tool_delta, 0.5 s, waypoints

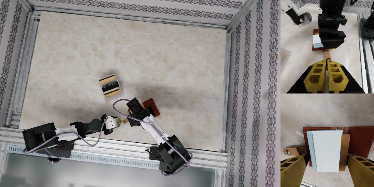R -1 1433 134, -6 99 13, 90 0 43, 84. L -114 1403 101, 84 49 24, 27 0 -96, 0. Camera 1451, 0 98 18, 100 0 0

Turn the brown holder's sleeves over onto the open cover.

R500500498501501500499
